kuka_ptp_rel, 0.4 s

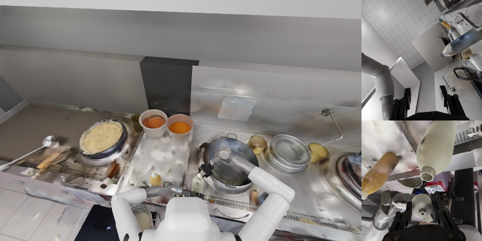R joints 103 48 -105 -92 -148 20 -71, 402 -103 329, -15 49 -86, -58 -74 -32, 35. L joints -54 36 97 -88 79 -13 51, 273 -104 264, -25 -96 9, 51 -21 -83, 51. Camera -52 33 1324, 70 2 -71, 3 -100 0

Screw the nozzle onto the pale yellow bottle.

R: PTP_REL {A1 15.60, A2 -13.41, A3 -18.76, A4 -0.37, A5 -0.16, A6 0.68, A7 5.69}
R: GRIP(0.0)
L: PTP_REL {A1 0.00, A2 -0.05, A3 0.00, A4 -0.08, A5 0.01, A6 0.02, A7 0.00}
L: GRIP(51.9)
